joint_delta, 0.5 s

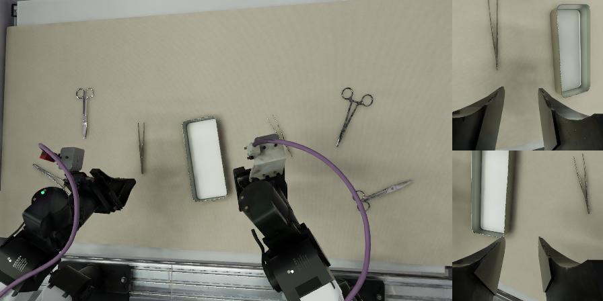R joints 32 70 50 -27 -1 23, 267 -123 152, 58 37 -72, 25 -93 -28, 42. L joints -25 62 42 -28 -2 -33, 258 170 139, 64 -26 -73, 2 -94 35, 44. Camera 306 -198 865, 3 18 -98, 0 -98 -18

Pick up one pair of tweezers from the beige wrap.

R351653386806396195499 L481710419812306629499
